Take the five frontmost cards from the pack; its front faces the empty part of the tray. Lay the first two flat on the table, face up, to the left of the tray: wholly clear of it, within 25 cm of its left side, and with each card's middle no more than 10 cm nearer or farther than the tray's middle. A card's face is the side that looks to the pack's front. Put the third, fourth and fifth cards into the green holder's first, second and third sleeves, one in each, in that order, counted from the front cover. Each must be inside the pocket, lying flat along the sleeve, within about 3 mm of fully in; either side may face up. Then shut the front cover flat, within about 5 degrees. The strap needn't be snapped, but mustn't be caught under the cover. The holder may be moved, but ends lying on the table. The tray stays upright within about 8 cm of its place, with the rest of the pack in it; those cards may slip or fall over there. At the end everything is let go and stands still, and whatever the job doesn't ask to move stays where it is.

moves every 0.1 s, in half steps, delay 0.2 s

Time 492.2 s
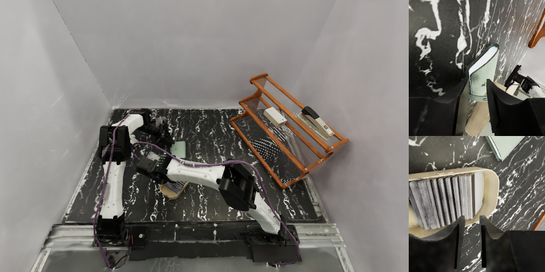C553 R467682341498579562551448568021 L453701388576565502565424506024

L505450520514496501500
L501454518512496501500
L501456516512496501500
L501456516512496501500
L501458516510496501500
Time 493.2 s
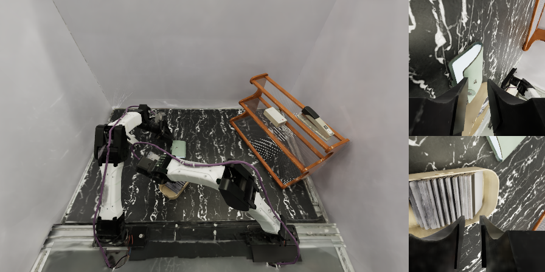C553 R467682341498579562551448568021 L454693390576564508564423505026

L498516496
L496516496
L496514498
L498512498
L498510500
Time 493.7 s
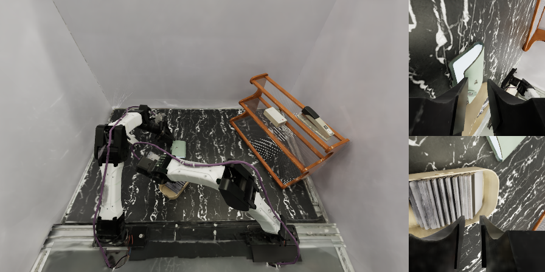C553 R467682341498579562551448568021 L454694389576565508565424505026

L498508500
L498508500
L492518499496504498500
L484526497496508498500
L484524497496508498500
L486518499500508498500
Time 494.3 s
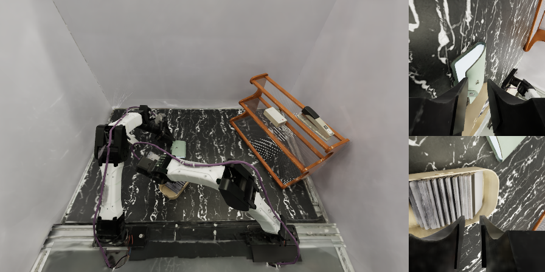C553 R467682341498579562551448568021 L454695389575565507565424506026

L488508503
L486506507504502498500
L492510505
L498512504500502498500
L502512502
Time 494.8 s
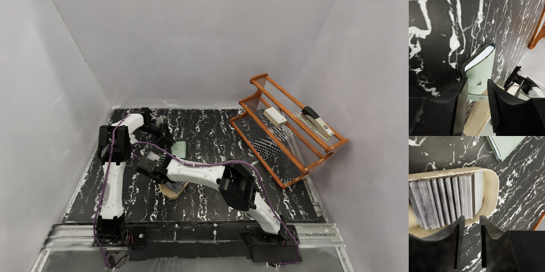C553 R467682341498579562551448568021 L454699389575566504566425505026

L506510502
L506510504
L502510504
L500510504
L500510504
L500510504
L500510504
L500510504
L500510504
L498508504
L498508504
L498508504
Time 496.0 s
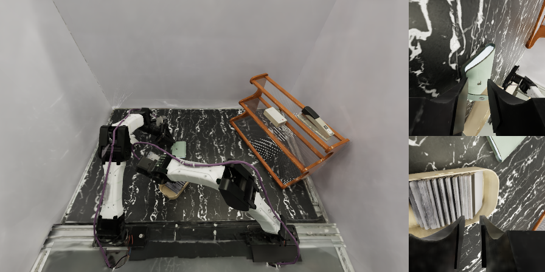C553 R467682341498579562551448568021 L454699389577564503564423506026

L498508502
L498508502
L498508502
L498508502
L498508502
L498508502
L492508505504498504500
L486506505504496504500
L484506505504496504500
L486510505504496504500
L486512503504498506500
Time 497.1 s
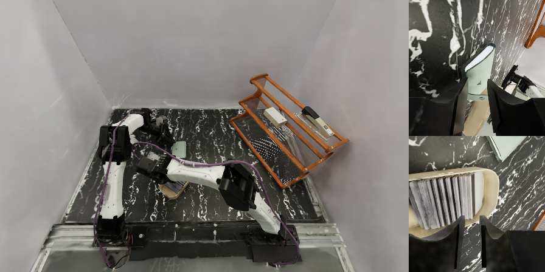C553 R467682341498579562551448568021 L454699389577563503563423506026

L492504499
L496492494
L496492494
L494492494
L496490494
L496492494
L496492494
L496492494
L498492494
L499492492
L499492492
L500492494
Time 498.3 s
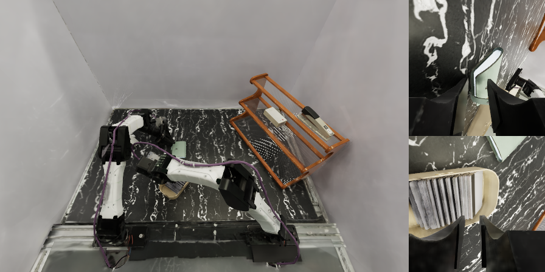C553 R467682341498579562551448568021 L453702390576565505565424505026

L498492496
L498492496
L498494498
L498494498
L500494498
L500494498
L500494500
L500494500
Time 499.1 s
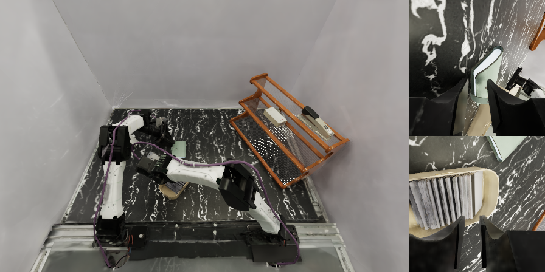C553 R467682341498579562551448568021 L453702390576565505565424505026

L500494502
L502494502
L502494502
L508492499
L512492499500504498500
L514490499
L514488503502506496500
L517486507502506496500
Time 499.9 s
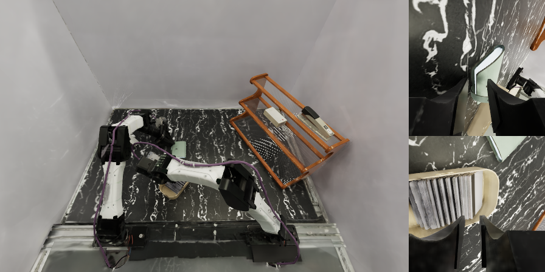C553 R467682341498579562551448568021 L452702389575566504566425505026

L519486511504506496500
L517490513504504494500
L515498509502504494500
L513502507502502494500
L513502509502502494500
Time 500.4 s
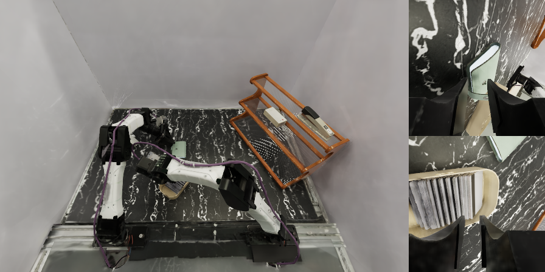C553 R467682341498579562551448568021 L453700388574567503567426504026

L513504509502502494500
L513502509502502494500
L510504505500502494500
L508506501498500494500
L506504500
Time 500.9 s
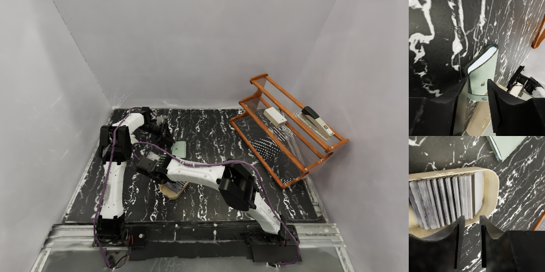C553 R467682341498579562551448568021 L454700390574567503567426502026

L504498500
L502494500
L502496498
hold
hold
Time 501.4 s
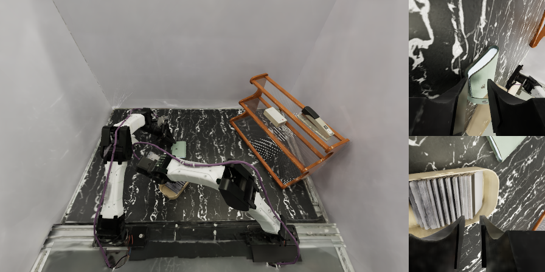C553 R467682341498579562551448568021 L454701389576565502565424503026

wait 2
L500494500500496500500
L502490500500494500500
L504480500
L506466504
L510456505
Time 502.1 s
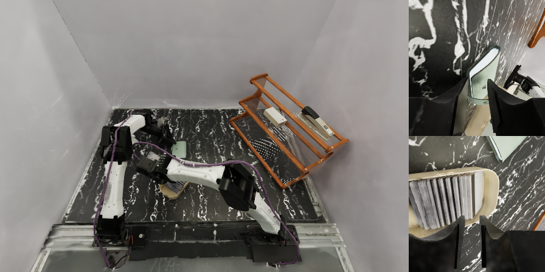C553 R467682341498579562551448568021 L455701389576564502564424505026

L514448505506500502500
L512448505508500503500
L509448507510500503500
L503452510510500503500
L499456510508500503500
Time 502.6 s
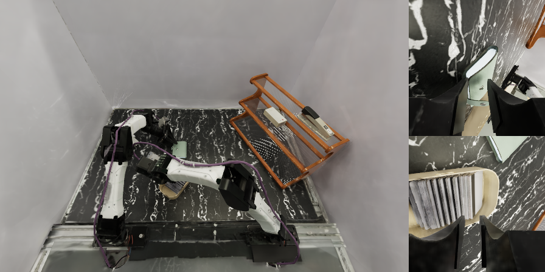C553 R467682341498579562551448568021 L457700388577564501564423507026

L499462508508500503500
L499462510508500503500
L499466510508500503500
L499472508508500503500
L498484506
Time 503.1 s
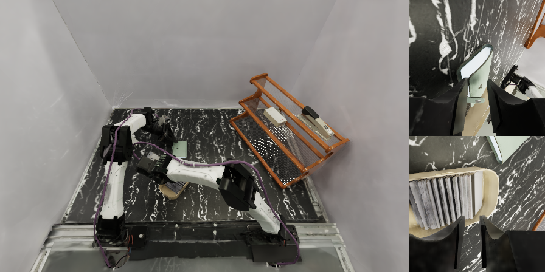C553 R467682341498579562551448568021 L457697389577564503564423505026

hold
L498510498
L498514498
L498512498
L500510498
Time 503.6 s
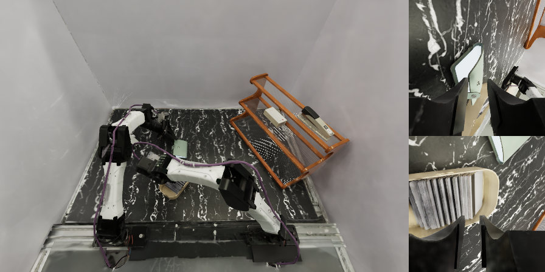C553 R467682341498579562551448568021 L457693390576565505565424503026

L500510498
L500510498
L500510498
L500508498
L500508496
R496500502502494496500 L500508496
R494502504503486492500 L500508496
R492504503503474486500 L500508496
R490508503503464480500 L500510496
R488510501504456478500 L500510494496500500500
R486508501504454478500 L497510492
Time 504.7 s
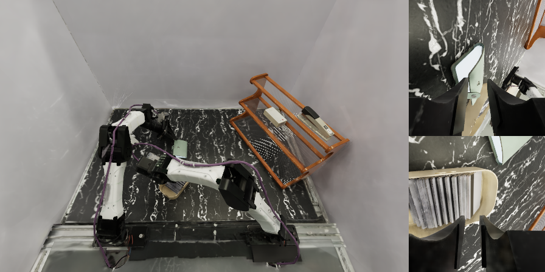C553 R468683341499579561543445572021 L457694390576565505565424503026

R482506497504452478500 L504498494496500502507
R476498494505450482500 L510488497500502506507
R471494492505450482500 L521470509509498507510
R473494490505448482500 L531456518515496509505
R473488490505448484500 L542442523523488508507
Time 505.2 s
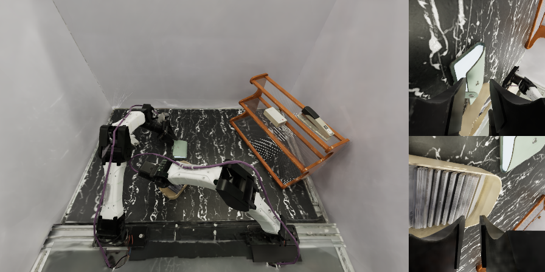C553 R467688341498579561517440579021 L457694389575566504566425503033

R473486490505448486500 L546428527531482508500
R471482490505448486500 L548422525533478508507
R467476490505448490500 L552422530536476505505
R467478488505450490500 L552440526531478508507
R471480486503452490500 L554460520525480512500
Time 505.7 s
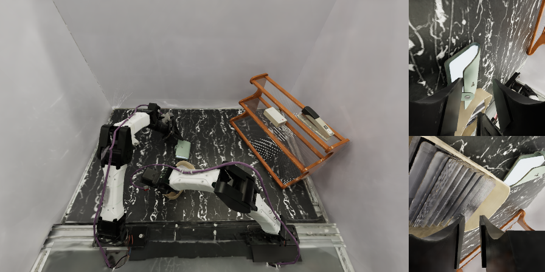C553 R466692340495580560482440578021 L466690387570571512571429504045

R473482486504460494500 L558470520521484517500
R475482486502468496500 L562474520519486521500
R475480486500478502500 L564478524523488518500
R477478488499486508500 L564478530525488516500
R477480488499490510500 L559486536529488514500
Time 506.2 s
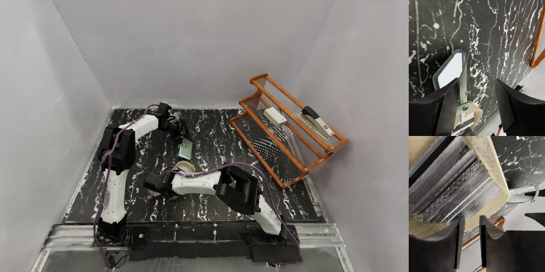C553 R466693338492580560462442572021 L477690385562577517577436505048

R479480485499492510500 L551494539527488512500
R477478488499494512500 L535492540525490508500
R477478488499494512500 L525502536523490506500
R479480487499494510500 L518510535518492505500
R485488491499496508500 L516516531516492505500
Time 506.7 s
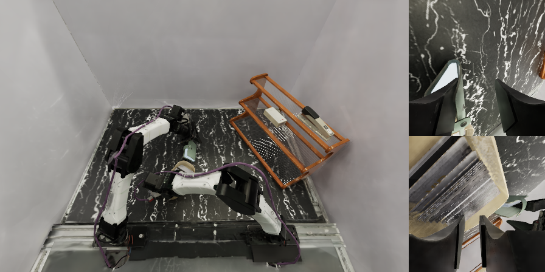C553 R465692338490580560460442571021 L488693384554581524583444502048

R494498494 L516522525512494505500
R500506498 L512520521510496503500
R502508500 L507520520510496501500
R502504502 L505518520508496501500
R502504502 L505520520508496499500
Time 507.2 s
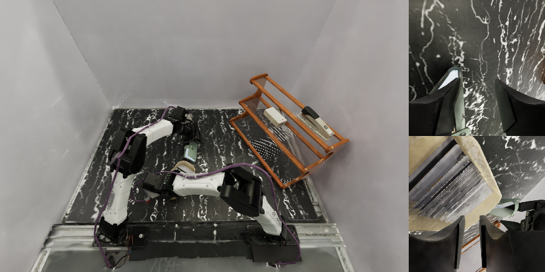C553 R463690336485579559461441570021 L490695385551581527584446501049

R502504502 L507522518508496499500
L509522517508496499500
R502504502 L509520517508498499500
L509520515508498499500
L507520518508498499500
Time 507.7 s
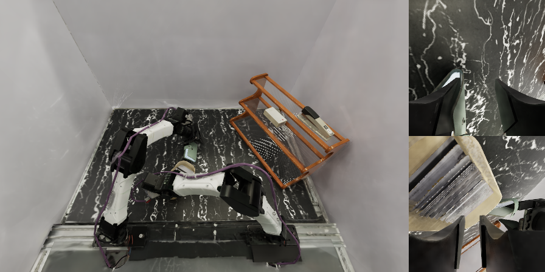C553 R463690336485579559461441570021 L490696385551582528585447502049

L507520516508498499500
L507520516508498499500
L507520516508498499500
L507520516508498501500
L507520516508498501500
L507520516508498501500
L507520516508498501500
L507520516508500499500
L507520516508500499500
L507520516508500501500
L501514514508498501500
L493508511508498501500
L488502507508498501500
L484498503506498502500
L480492503506498502500
L478484502
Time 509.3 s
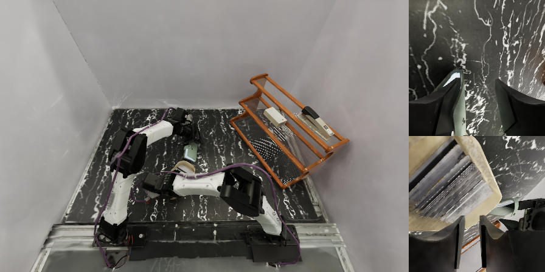C553 R463690336485579559461441570021 L490696385551581529584446502049

L472478502
L470472502
L470468500
L464460501
L466460500
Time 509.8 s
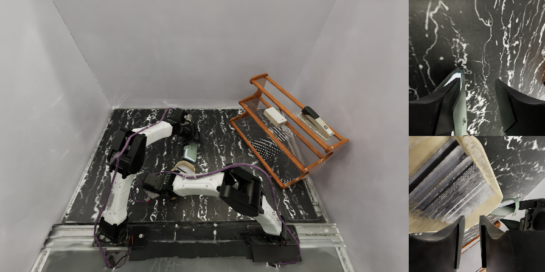C553 R463690336486580559461441570021 L489696385552580530584446501049

L466462504
L472462508506498502500
L474462508508498501500
L474462508508498501500
L476462508508498501500
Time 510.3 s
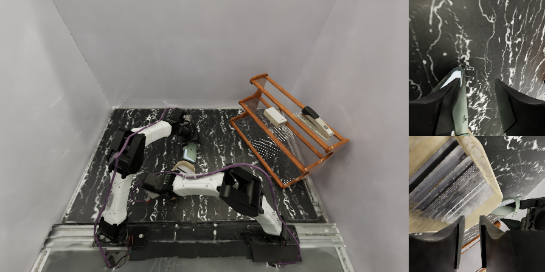C553 R463690336486580559461441570021 L488696384551581528584446502049

L481464511508498501500
L489470515508500499500
L499480510508500499500
L505490508
L506494506
